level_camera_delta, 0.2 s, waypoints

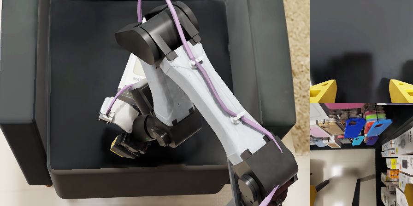R 568 619 -216, 47 88 4, 8 1 -100, 93. L 23 1204 430, -52 84 17, 33 1 94, 53. Camera 1236, 8 92 39, 100 -8 0

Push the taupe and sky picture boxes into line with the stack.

R500500500 L501497514501499501501
